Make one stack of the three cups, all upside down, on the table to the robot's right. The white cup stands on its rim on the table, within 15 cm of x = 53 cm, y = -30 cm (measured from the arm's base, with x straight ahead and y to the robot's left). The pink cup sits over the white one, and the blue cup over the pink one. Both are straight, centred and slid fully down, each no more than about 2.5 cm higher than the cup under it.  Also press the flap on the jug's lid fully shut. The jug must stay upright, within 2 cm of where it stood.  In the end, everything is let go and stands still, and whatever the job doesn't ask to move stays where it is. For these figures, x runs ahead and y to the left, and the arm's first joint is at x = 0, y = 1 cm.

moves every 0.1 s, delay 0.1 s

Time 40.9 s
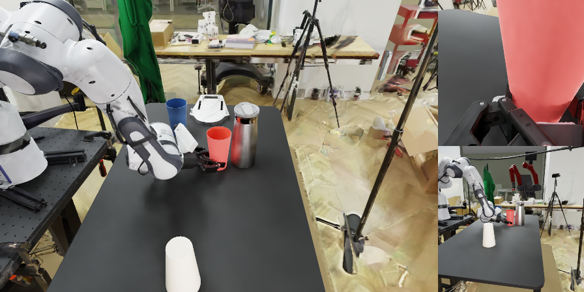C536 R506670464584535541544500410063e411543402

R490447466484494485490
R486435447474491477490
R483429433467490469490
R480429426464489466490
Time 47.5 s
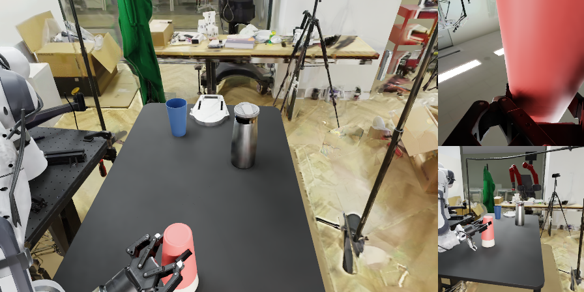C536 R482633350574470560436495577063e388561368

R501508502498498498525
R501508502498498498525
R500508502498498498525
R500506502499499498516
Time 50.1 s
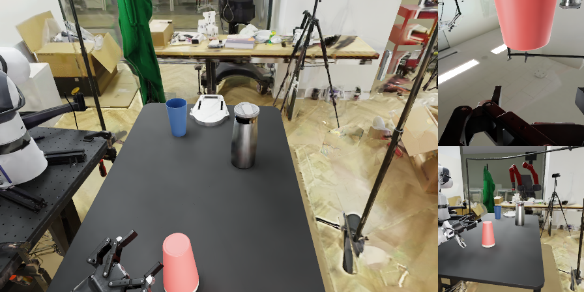C536 R467622343572470562432485572088e382554366

R479481588533493543500
R487498598533494546500
R490509601532494548500
R493518602532494548500
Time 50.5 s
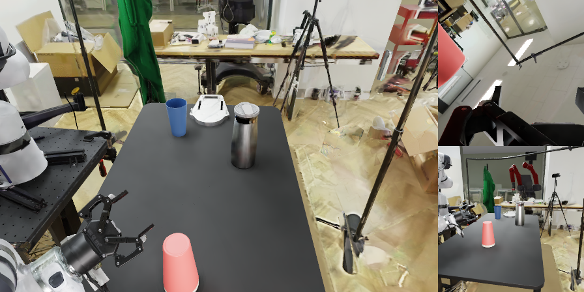C536 R462617364575477562439440552088e382533376

R495522601531495548500
R496525599530496548500
R499526597529497549500
R498527596528497549500
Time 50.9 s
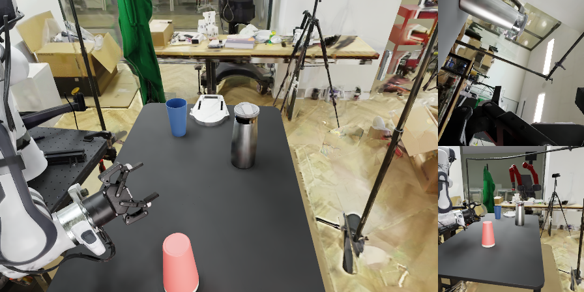C536 R461624394577491564471407522088e385521388

R497527595528497548500
R495526594527498548500
R494527593526498548500
R492527593524498548500
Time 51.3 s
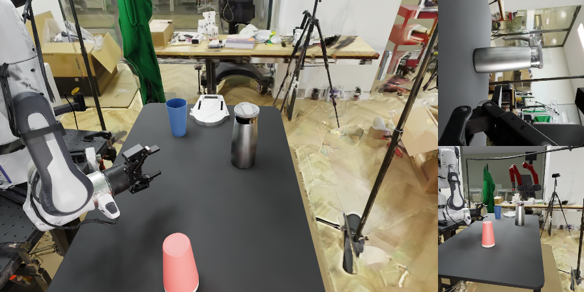C536 R461633424573506568515401493088e388515399

R490527592523498549500
R489526592522499549500
R487525592521500549500
R486525591520501548500
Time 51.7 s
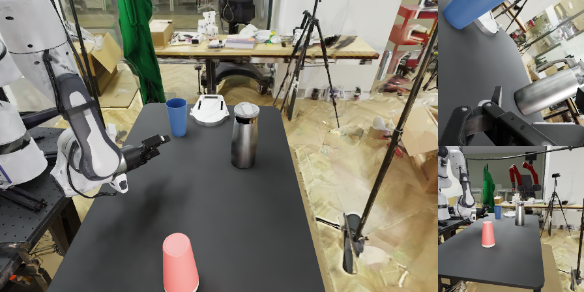C536 R459641453564518575556422471088e392513410

R485526591519501548500
R485528589518502547500
R486531588517503546500
R490533576514504540500e524518531
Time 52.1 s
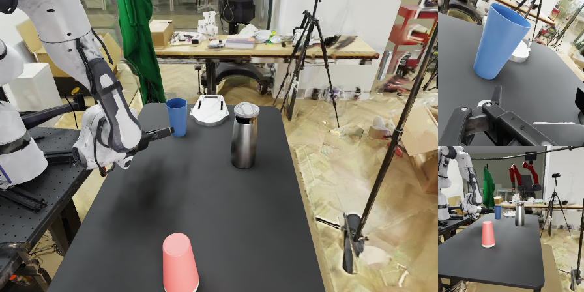C536 R454647481552528581583461460088e396513421

R494534565511504534500e526523526
R499531545507504526500
R502527531504504519500
R504521517502503513500
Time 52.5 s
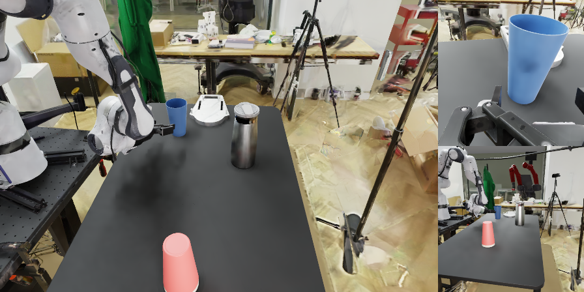C536 R451653501544532584589491456088e401517428

R504516509501503510500
R504512504500503508500
R503510503499502507500
R502508503499502506500
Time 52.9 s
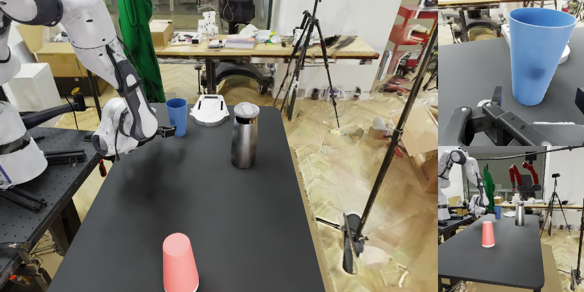C536 R452656503543532584589497455088e404520429

R502507503499502506500
R501507503499502505500
R501506503499501504500
R500504503499501503500
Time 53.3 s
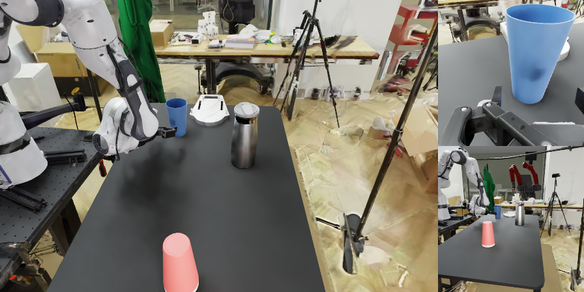C536 R452657503544534583589499454088e404520429

R500503502
hold
hold
hold
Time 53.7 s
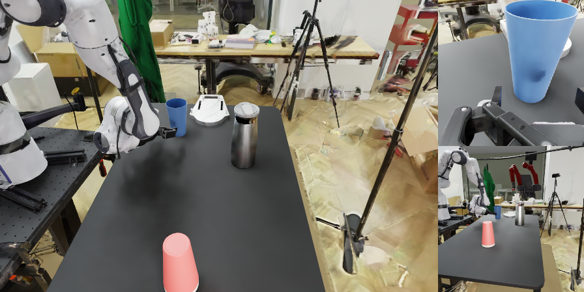C536 R452658504543535583588501453088e405521429

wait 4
R501500500
R501502501
R505509507
R508517513
R513525524
R517531532
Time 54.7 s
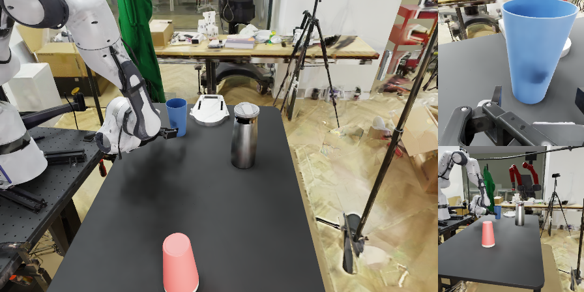C536 R454660506544535583588502453088e406522430

R518531535
R518529535
R516523529
R514517523
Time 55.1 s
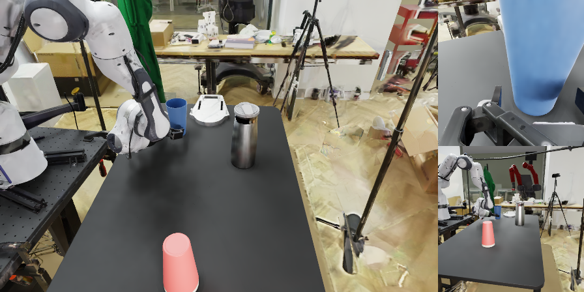C536 R458667515543535583588503453088e411530434

R511511516
R508508511
R505505506
R503504503
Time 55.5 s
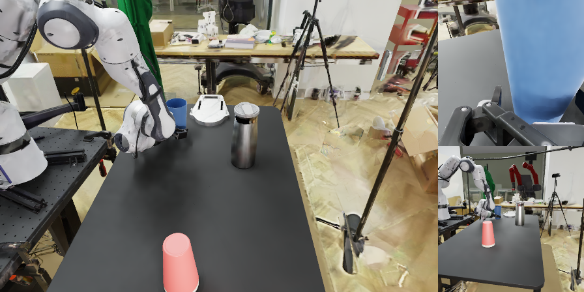C536 R461670520543535583588503453088e414534437

R501503502
R500502501
R500502501499499498460
R500502501499499498460
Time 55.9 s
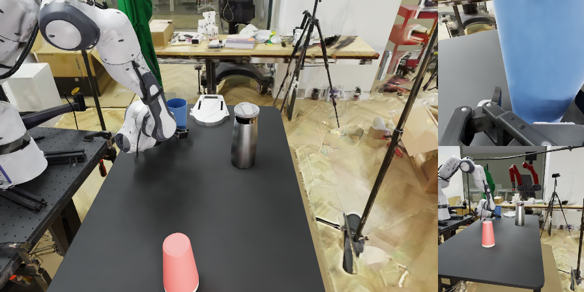C536 R462670520543535583588503453086e414535437

R500502501499499498460
R500501501499499498460
R500501501500500499460
R500501500500500500460
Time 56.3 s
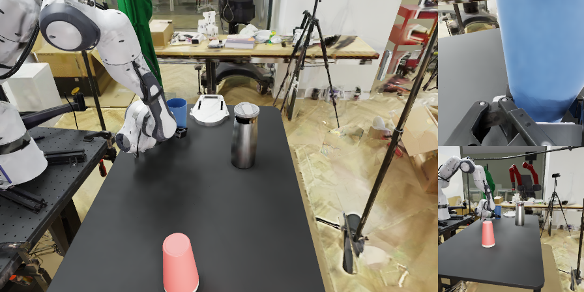C536 R462670521543535583589501454063e414535437

R500501499500500500460
hold
R500500499
R500499499
R500492499
R500485499
R503470491499500496490
R506456482497499492490
R512445456492498481490
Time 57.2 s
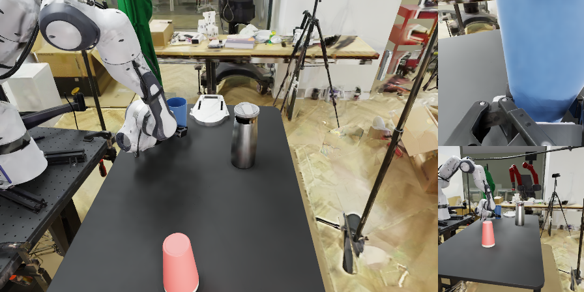C536 R463669521543535583589499454063e413534437

R515438433488497472490
R516438414485497465490
R515439404484496461490
R511442402483496459490
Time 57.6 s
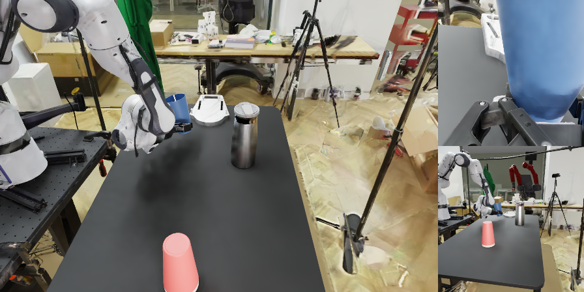C536 R471657504551534579585470458063e407523432

R509444405483496458490
R507445408482497458490
R506445411482498458490
R504445412481498458490
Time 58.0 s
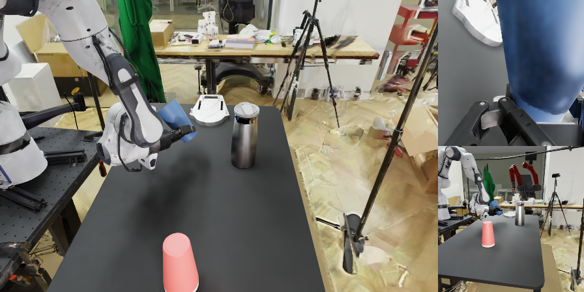C536 R477645473562527573565430470063e399515423

R503444413480499458490
R502444413479500459490
R502443414479500459490
R501442415478500459490
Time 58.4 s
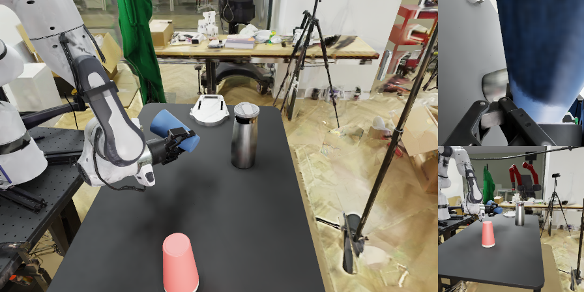C536 R481633444572516567531405490063e393512415

R501442415477501458490
R501443415475502458490
R499444415474502458490
R498445416473502458490
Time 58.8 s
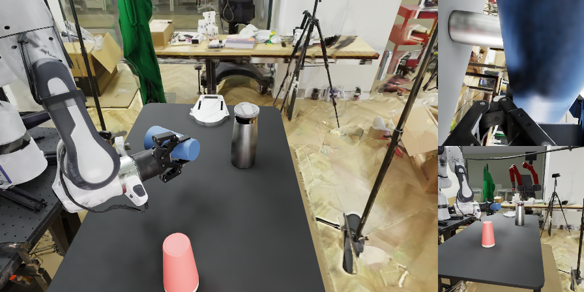C536 R483619416579503561491402517063e388511407

R497446416473502459490
R496450416472502458490
R495453415471503457490
R495460417469503456490
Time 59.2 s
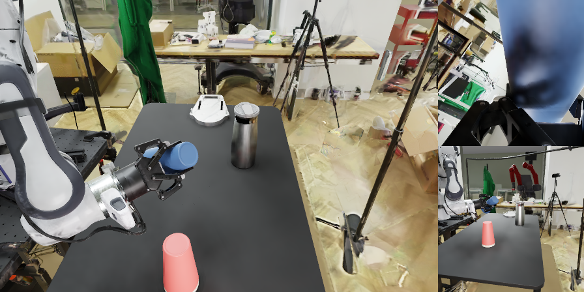C536 R483604388582489557457423547063e385513399

R495465418468503456490e511540460
R496481425469503458490
R497494432470503459490
R498507450477501467490
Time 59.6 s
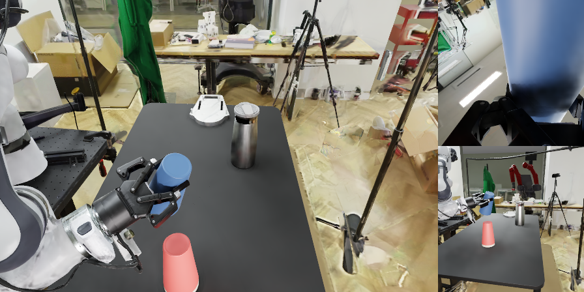C536 R483594362579475556439465571063e386522388

R498514465483500474490
R498512481490498482490
R497505491495497488490
R496496497498497492490
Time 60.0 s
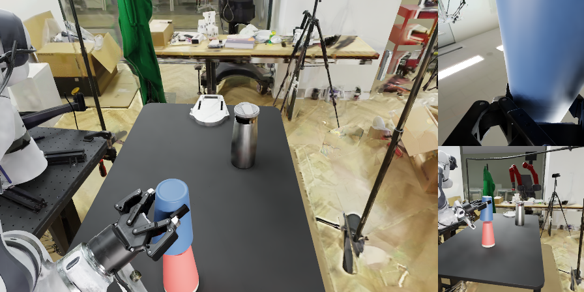C536 R483600351575469558437493577063e389535380

R495490499499497494490
R494487500500497495490
R493487501500497496490
R493488501501497496490
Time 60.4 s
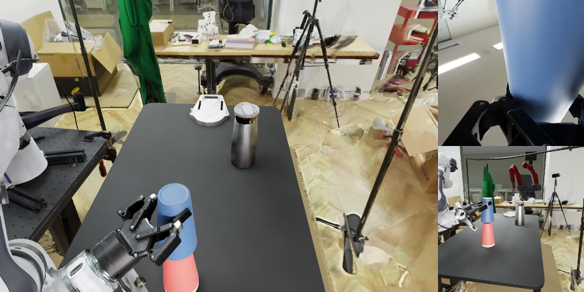C536 R484601350574468559437497577063e390538378

R492489502501497497490
R493492501501498497490
R494495501
R496498501
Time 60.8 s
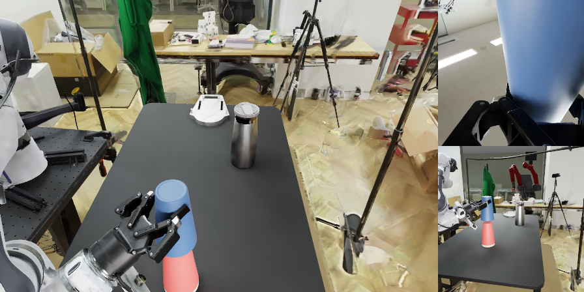C536 R483598350572466560435498576063e390538378

R498500501
R499501502
R500502502
R500502502
R500501502
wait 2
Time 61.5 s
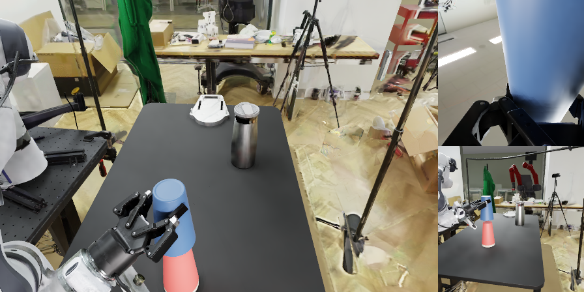C536 R482598350572465560435498576063e389538378

hold
R501501500
hold
R501505501
R501509501
R501520501
R501529501
R501545501
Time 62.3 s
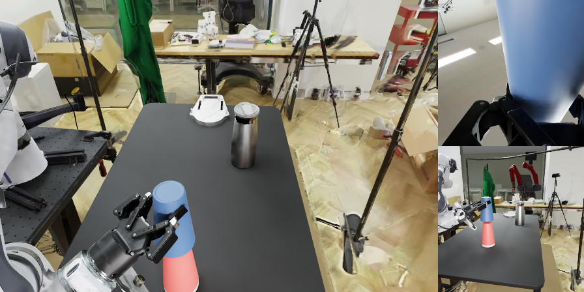C536 R482601351572465561435498576063e390540377

R502557500
R502562500
R502563499
R502553497
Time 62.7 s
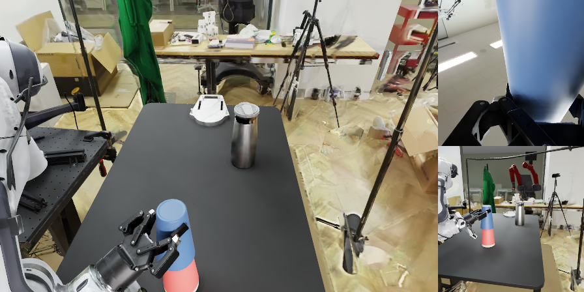C536 R481616352572467560435497576063e392549375

R502543496
R503530494
R503521493
R503513493
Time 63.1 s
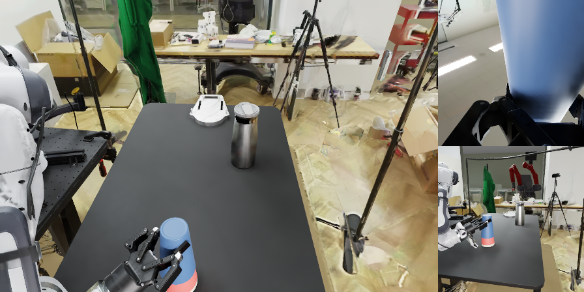C536 R481630353572467561434497575063e394561373

R502509493
R502504493
R502501494
R502499494
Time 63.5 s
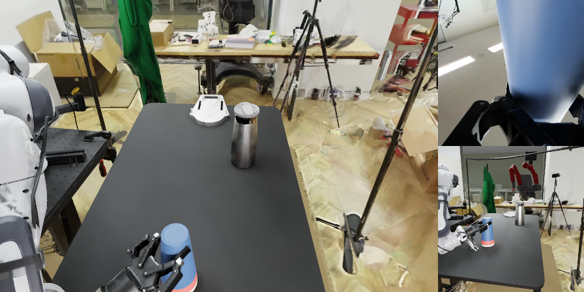C536 R481634352571467562434498575063e394565372

R502498495
R502498495502501499525
R502498495502501499525
R502498495502501499525
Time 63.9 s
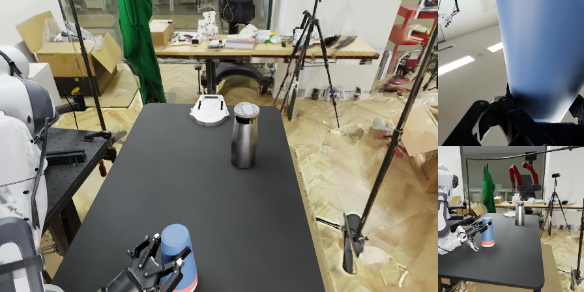C536 R481634352571467562434499575067e394566372

R501499496502501500517
R501500497502501500508
hold
hold
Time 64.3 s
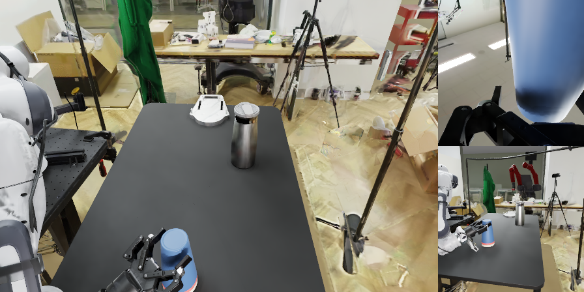C536 R482634351571466561435499576088e393567371

hold
hold
hold
hold
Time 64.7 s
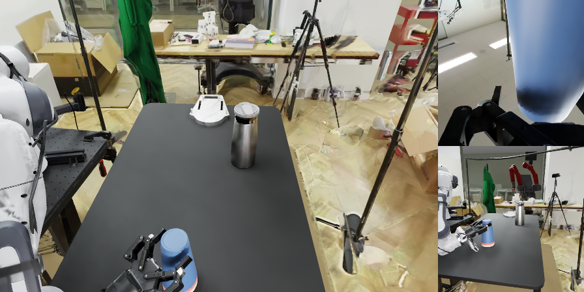C536 R482634351571465561435498576088e393567371

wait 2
R499500500
R498500499
R492498494
R486497489
R474486478
R463475469
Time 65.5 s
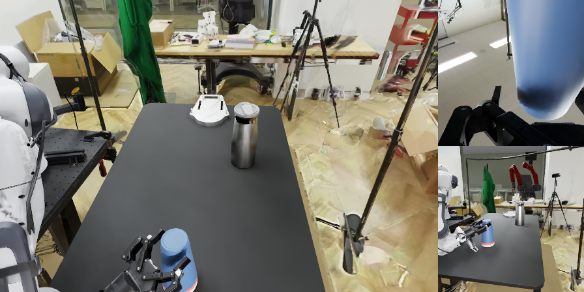C536 R480633349571465560435498576088e392567370

R462462468
R465453472
R475456483498499502500
R483463494498499503500
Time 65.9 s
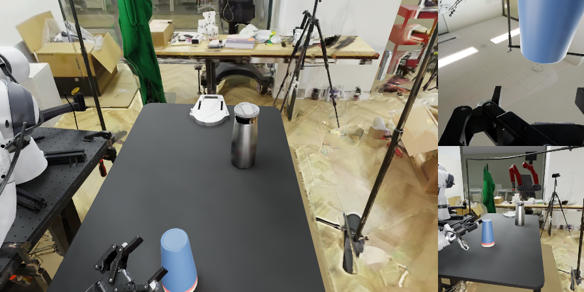C536 R470624338571463560435498576088e387563367

R491476503499499503500
R494486507
R495494509
R495498509
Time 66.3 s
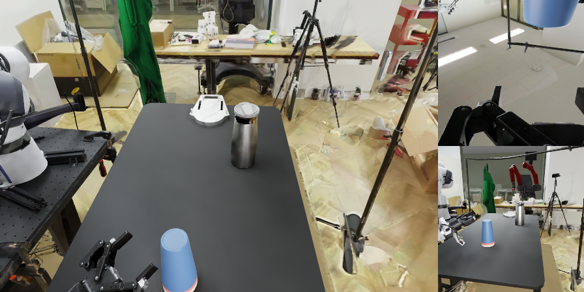C536 R468616336571464560435498576088e386558367

R496498509
R496497508
R497497508
R498497507
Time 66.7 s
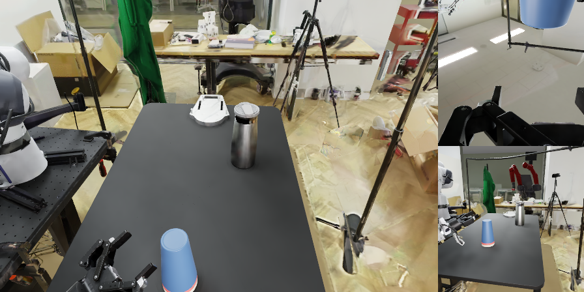C536 R467617336571464560435497576088e386557367

R499497505
R500499503
hold
R500504500
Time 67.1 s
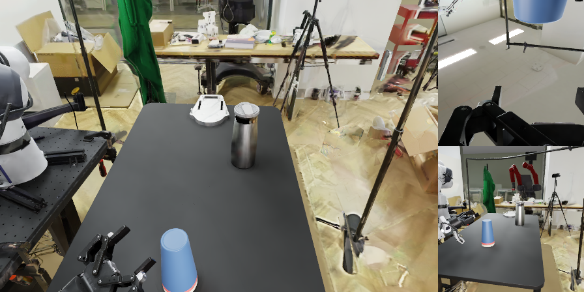C536 R467615338571465561434496575088e386554368

R501505499
R501504498
R502503498
R502503498
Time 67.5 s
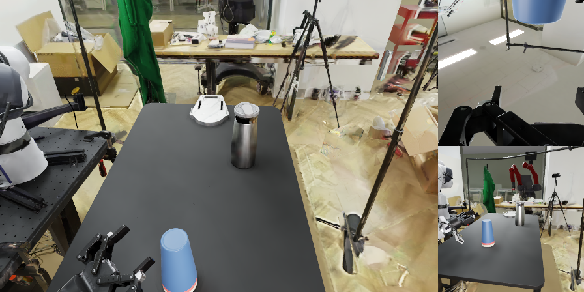C536 R466615338571465561434497575088e386554368

R502502499
R501502499
hold
hold
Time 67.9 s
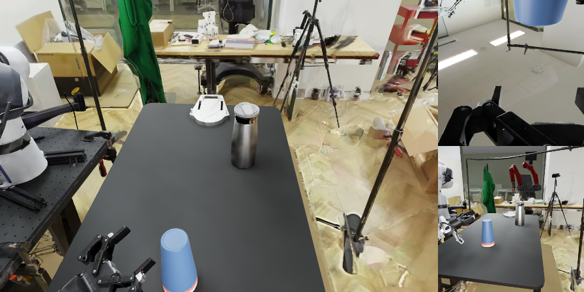C536 R467616338572466561435497576088e386554368

hold
hold
hold
hold
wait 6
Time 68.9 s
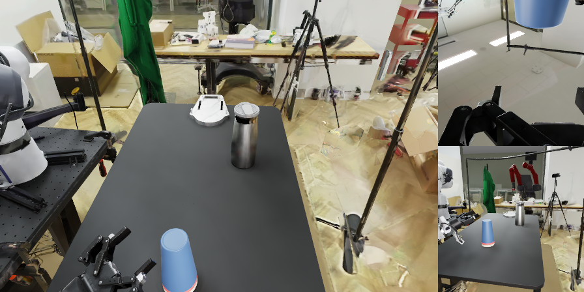C536 R467616338572466561435497576088e386555368

done
